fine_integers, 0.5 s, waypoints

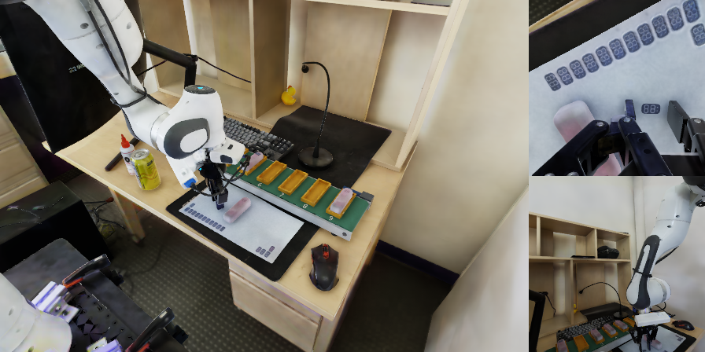R 506 9 20, -1 -1 -100, 44 90 -1, 36. Camera 86 -468 632, 62 45 -64, 58 -81 -1
50608,889,1988,-7078,-30541,204,3611

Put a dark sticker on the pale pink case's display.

51263,994,1383,-7152,-30528,9,3659
